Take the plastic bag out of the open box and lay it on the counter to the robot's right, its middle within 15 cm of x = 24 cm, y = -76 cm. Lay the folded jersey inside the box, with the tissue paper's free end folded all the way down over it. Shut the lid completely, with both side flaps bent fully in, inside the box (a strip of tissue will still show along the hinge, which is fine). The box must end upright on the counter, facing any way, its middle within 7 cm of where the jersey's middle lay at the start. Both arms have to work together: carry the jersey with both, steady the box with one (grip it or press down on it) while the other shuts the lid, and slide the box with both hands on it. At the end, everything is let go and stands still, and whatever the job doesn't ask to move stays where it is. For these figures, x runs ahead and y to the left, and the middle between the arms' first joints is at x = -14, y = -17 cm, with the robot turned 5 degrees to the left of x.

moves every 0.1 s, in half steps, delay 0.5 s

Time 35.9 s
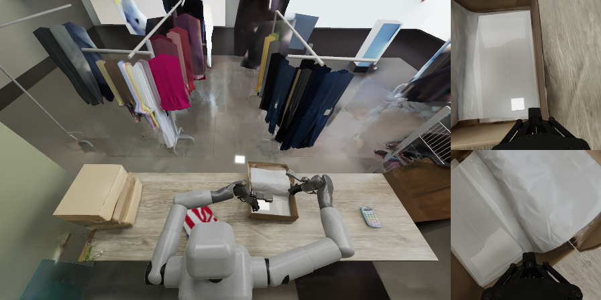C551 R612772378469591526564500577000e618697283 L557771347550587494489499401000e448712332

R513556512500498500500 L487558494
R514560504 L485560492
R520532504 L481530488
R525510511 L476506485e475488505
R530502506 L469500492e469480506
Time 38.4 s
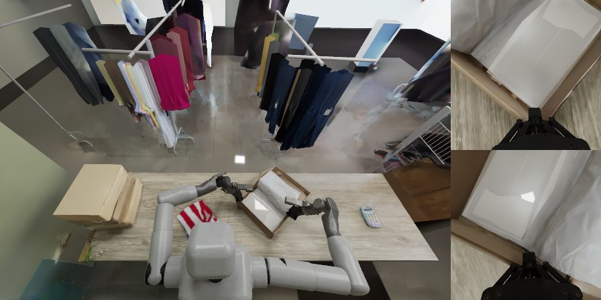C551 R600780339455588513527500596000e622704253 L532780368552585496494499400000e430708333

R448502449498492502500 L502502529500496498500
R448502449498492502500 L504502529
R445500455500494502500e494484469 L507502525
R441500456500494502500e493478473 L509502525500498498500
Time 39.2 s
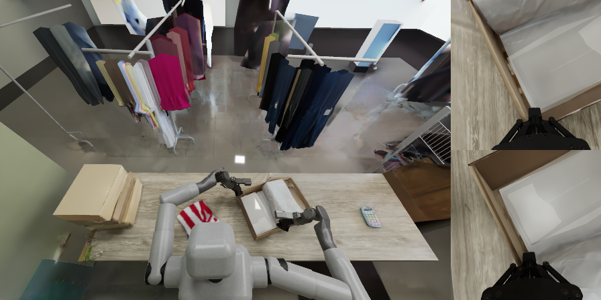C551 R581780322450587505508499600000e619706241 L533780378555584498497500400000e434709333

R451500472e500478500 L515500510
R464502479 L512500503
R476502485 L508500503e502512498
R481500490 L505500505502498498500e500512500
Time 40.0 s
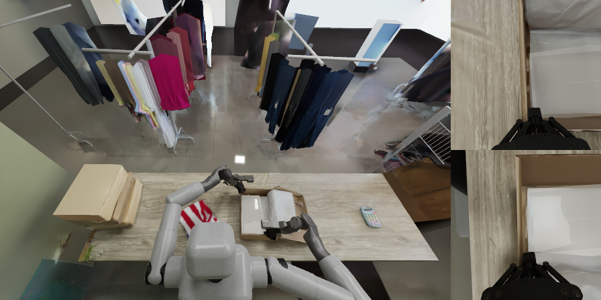C551 R561780311449586503504499600000e618701237 L539780382556583499498500400000e440710333

R504446515500500498514 L478432479501502492506
R504462519500502498507 L465466471501502488500
R508474531500504498515 L450496463500500486516
R511478544502508498510 L445506457500502484515
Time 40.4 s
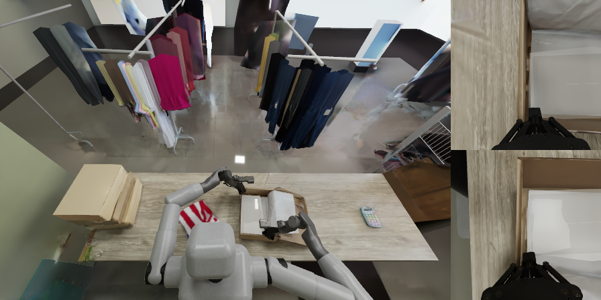C551 R560778313448586502504500600000e619701239 L539778379557582499500499400002e436710333

R509482541500508498508 L449512459500502486510
R509488541500508498516 L449510459498502484516
R511490544500508498515e506492533 L447508455498502484514
R509492541500508498509e506492531 L446510461498502486509
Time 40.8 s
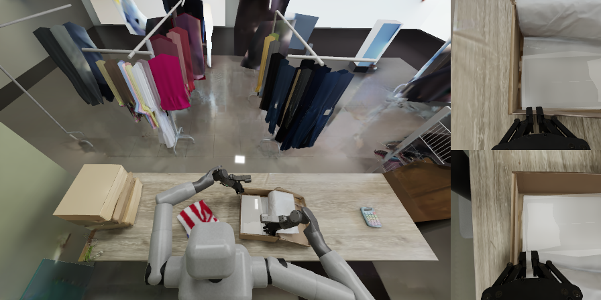C551 R560769316449586502505501600010e619700241 L532768374563578500500500400011e424709331

R509496539500508496516 L449510459498502484516
R509496541500508498515 L443510459500502484514e428528447
R509494539500508498509 L444512461500500486509
R511492540500508498516 L449510459498500484516
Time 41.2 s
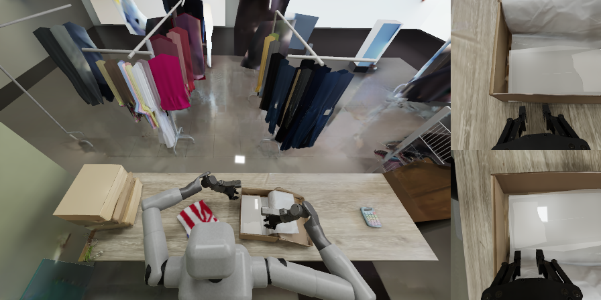C551 R562766325450586505511500599031e621700247 L521770366571570499498500400032e407714325

R509492541500508498515 L450510462498502486515
R507492537500508498509 L452510468500502488509
R505494525 L469508478499500492500
R506496519500504498513 L474508481499500494512
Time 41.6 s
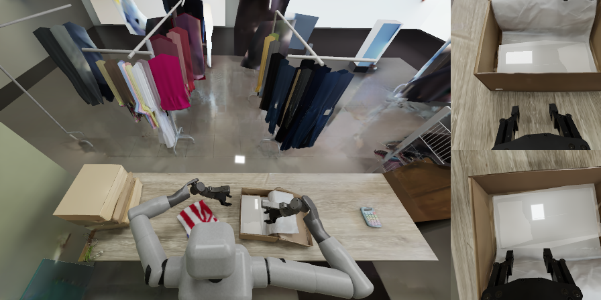C551 R564765333452587508517501599046e622700253 L510772358579561498497500400046e392718315

R506496519500504498513 L478504479499502494512
R504494517500502498508 L476508483499500494508
R504496515 L482506486
R502496512500502500500 L485506488498500498500
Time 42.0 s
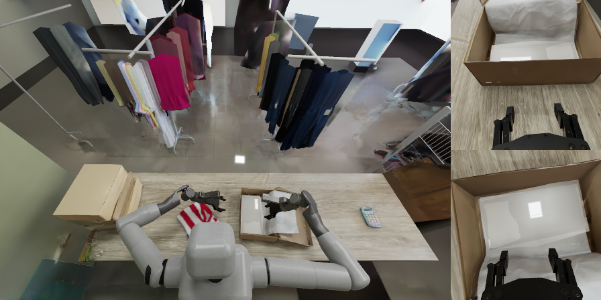C551 R565764340453588510521500598060e622701258 L501773352584554497497500400060e383720306

R503496508 L489502491500502496500
R503496508 L489504491
R501498508500502500500 L489504491498500498500
R501498508 L491504491
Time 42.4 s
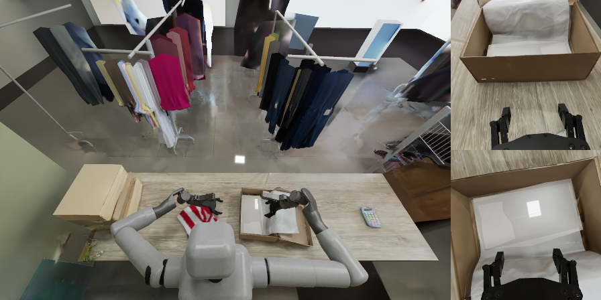C551 R566764343454588510523500597072e622701261 L497774349586550497496500400071e380720302

R501496508500502498500 L493504493500500498500
R501496504 L497502496
hold
hold
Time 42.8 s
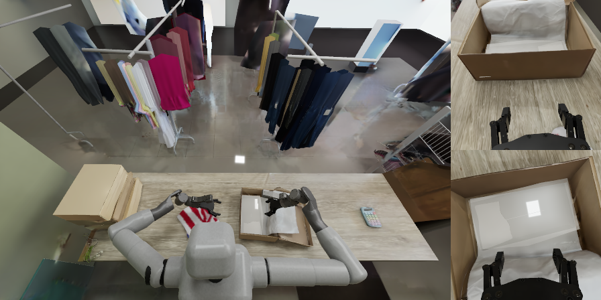C551 R567764345454588511524501597072e622701262 L495774347587548496495501400071e378720299

hold
R501498480 L513482479
R499496462 L527462461
R501496460 L530456457
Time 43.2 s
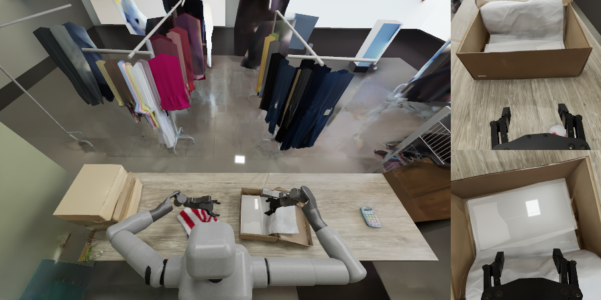C551 R567764346455588511525500597072e622701262 L494775346588547496496501400071e377720298

R500496452 L531458460
R499496441 L534458456500502502500
R499496443502500502500 L532460454
R498498439501494506500 L534472452503504510500
R498500433501492506500 L537486448502506518500
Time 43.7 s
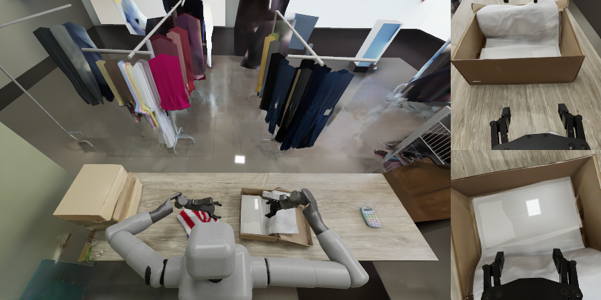C551 R567763340455589511525500597072e622701257 L498769340588547496495500400071e376719297

R500502436499492506500 L538488450504508517500
R499502460500496504500e488478464 L524492471503506510500
R498504468500496504500e489474472 L517494478501504508500
R501506464500492504500 L514498482501502510500
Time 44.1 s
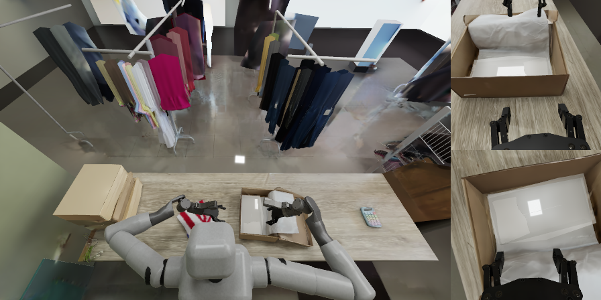C551 R566762329453588511523500597072e620699246 L504764332586551496495499400071e377718299

R500504466499494506500 L517498478501504508500
R500504472500496504500 L514498484503504506500
R499504478500496504500 L510500487501504506500
R498502482e493476491 L507498489
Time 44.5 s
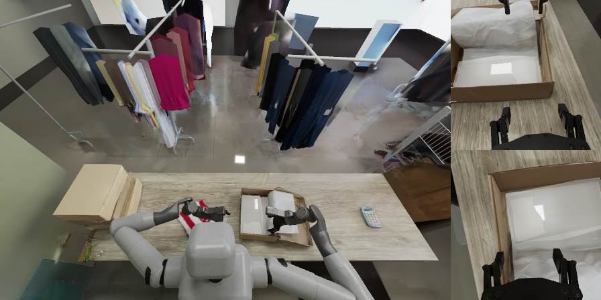C551 R566762319450586510518500598072e617697236 L509763325580560494492500400071e381717304

R500502484498498502500e493472493 L507498491501502504500
R502504482498496502500 L507498491
R500504484 L507498491501502504500
R500502486 L507500493
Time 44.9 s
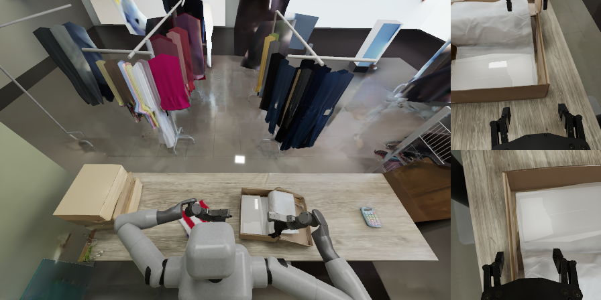C551 R566763314447584508514499599072e616694232 L512763321576564492489500401071e383716308

R500502488500498502500 L507498495
R499502492e496482500 L502498496
R500502496e498482502
hold
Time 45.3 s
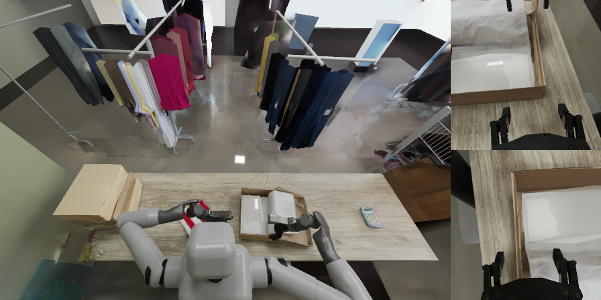C551 R566763311445583507512500599072e614691230 L513763319574566492489500401071e385716310

hold
hold
hold
R498516498500500500493 L527510491500500502493
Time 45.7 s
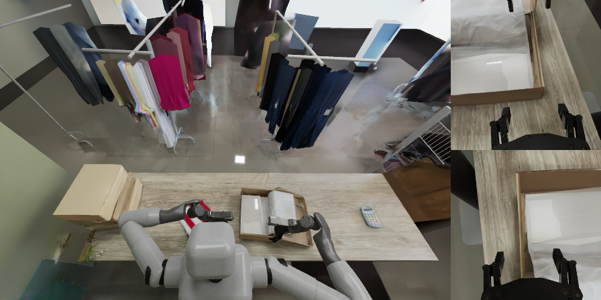C551 R566763310444583506511500599072e614690229 L514763318574566491488500401071e386716311

R495532493500500500493 L554520485500500504493
R493536489498498500486 L559520477500502502491
R491536491498498500486 L559522479500500502486
R493540493498498500486 L563526478498500504486
R493536491498498502486 L559524477498500504489
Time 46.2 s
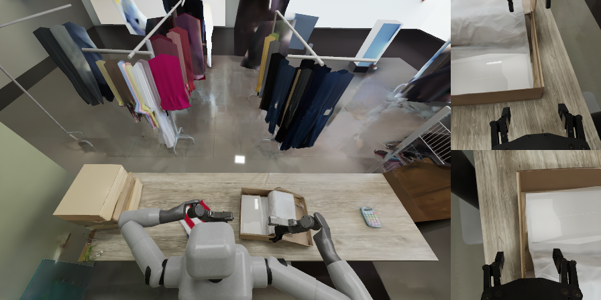C551 R566764310445583507512499599070e614689230 L515763318574567492489501401070e389718313

R495536493498498502486e506490519 L551526482500500502486
R499534496500500500487e506490519 L542528485500500502488
R499526494498498500492 L530524488500500502493
R499522494498498500491 L515526494500500500487
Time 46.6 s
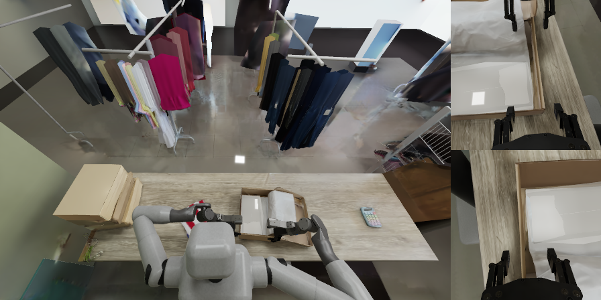C551 R565772309445583507511500599052e614688231 L528767314572569492489500401053e400723320

R498520498500500500494 L504530499498500500488e504500502
R498516498 L500530498498500502492e502498502
R498512498 L500524500
R498512498 L502516500
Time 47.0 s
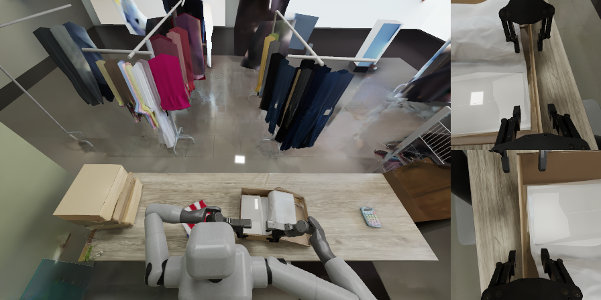C551 R565778308445583506511500599035e615688234 L537772311572569493490501401040e410727324

R498510498 L502514500
R498510498 L502514500
R500508498 L502514498
R498508498 L502514498
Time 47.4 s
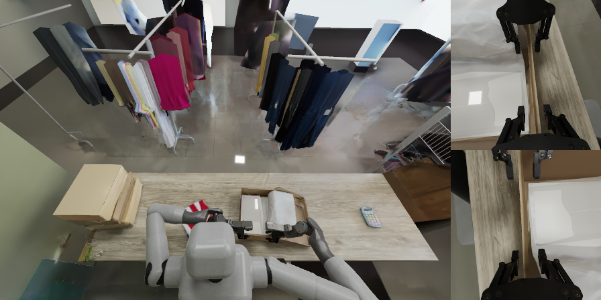C551 R565781308445583507511499599029e616688235 L538777311571570492489500401029e412728324

R498508498 L500512498
R498504498498498500493 L500506498500500500493
R500502498498500500493 L500502500500500500493
R500502500500500500486 L500502500500500500486
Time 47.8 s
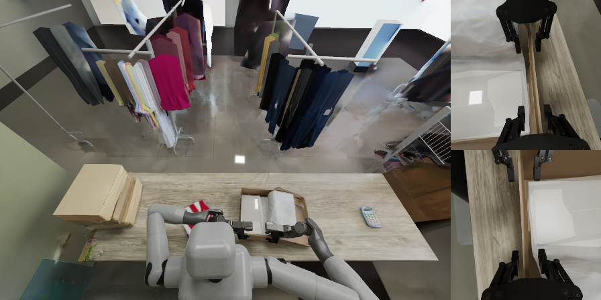C551 R565782308445583506511500599029e616688236 L538780311571570493490500401029e412729324

R500502500500500500486 L500502500500500500486
R500502498500500500488 L500502500500500500488
R500500500500500500492 L500500500500500500491
R500500500500500500494 L500500500500500500494
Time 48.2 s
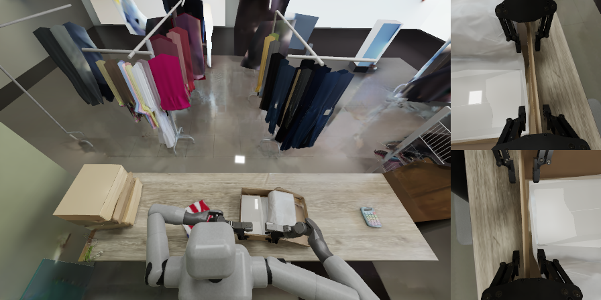C551 R565783308445583506510500599023e617688237 L538781311571570493490500401023e412730324

R500500500500500500495 L500500500500500500495
R500500500500500500495 L500500500500500500495
R500500500500500500495 L500500500498500500495
hold
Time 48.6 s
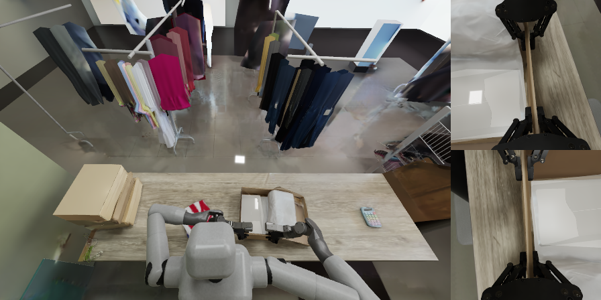C551 R565783308445583506511500599007e617688237 L538781311571570493490500401007e412730324

hold
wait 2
R498500500500496500494 L499500496500496500494
R498500498500492500494 L499500490500492500494
R496500498500490500494 L498500488500490500494
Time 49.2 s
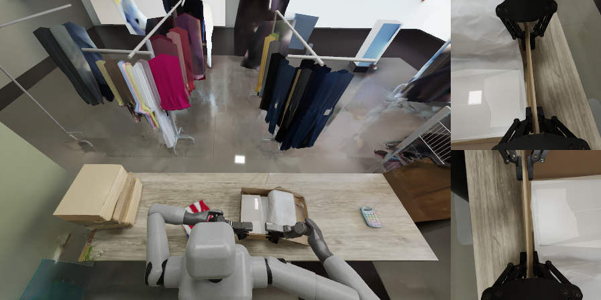C551 R565783308445583506511500599007e617688237 L538781311571570492489500401007e412730324

R496500500500490500494 L496500487500490500494
R496500500500492500494 L497500490
L499500494
hold
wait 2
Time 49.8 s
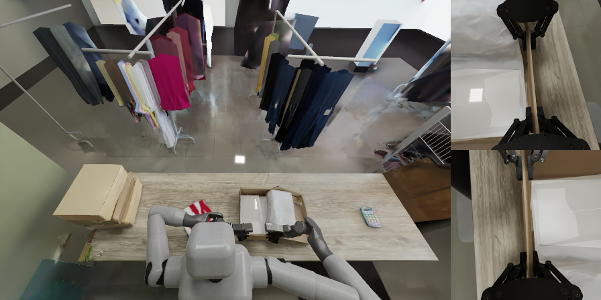C551 R565783308445583503505500600007e617689238 L538781309572570497496500400007e412733323

hold
R498500500500500500534 L498500500500500500534
R498500500500500500534 L498500500500500500534
R500500500500500500527 L500500500500500500527
R500500500500500500508 L500500502500500500509
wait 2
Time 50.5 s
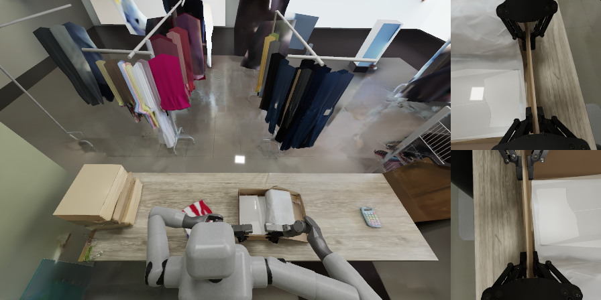C551 R565783308445583502503500600013e618689239 L538781308572570498497500400013e412734322

hold
hold
R500462500 L497458506
R500424500 L493416507
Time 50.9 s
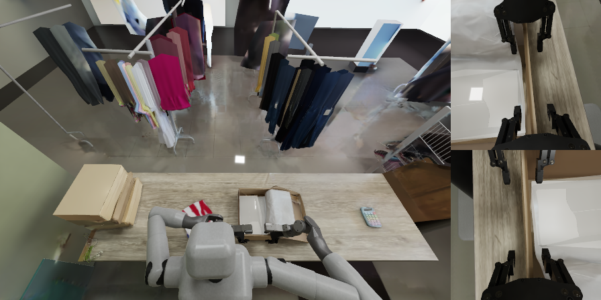C551 R564783308445583502503500600040e617689238 L538781308572570497497500400039e412733322

R504428515 L485424522503500492500
R503450521 L472460531503500490500
R504468533500504498507 L455492541501498492509e432466477
R506474547500508496507 L448500544501498490509e427466469
R504480545502506496505 L451508540501498494506
R502486545502506496508 L451510538501500494508
